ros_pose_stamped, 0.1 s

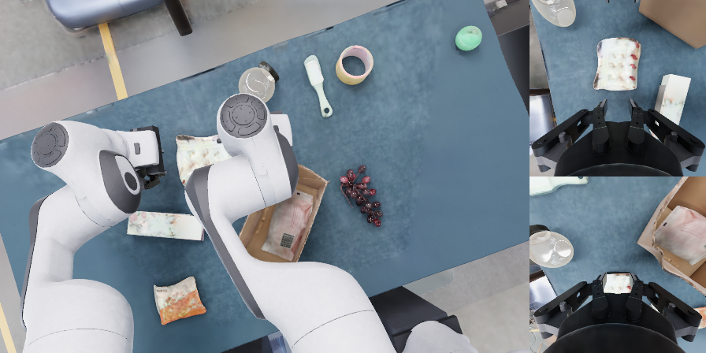R 609 50 111, 0 4 -100, -99 15 1, 47. L 648 256 103, -3 -21 -98, -99 15 0, 42. Camera 483 48 952, 7 -3 -100, -30 -95 0
right_pose: {position: {x: 0.6094, y: 0.0500, z: 0.1107}, orientation: {x: -0.650, y: 0.760, z: 0.016, w: 0.010}}
right_gripper: {position: 0.0466}
left_pose: {position: {x: 0.6481, y: 0.2556, z: 0.1030}, orientation: {x: 0.649, y: -0.754, z: 0.069, w: 0.080}}
left_gripper: {position: 0.0421}

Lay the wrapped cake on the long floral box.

right_pose: {position: {x: 0.6145, y: 0.0464, z: 0.1012}, orientation: {x: -0.649, y: 0.761, z: 0.009, w: 0.009}}
left_gripper: {position: 0.0422}
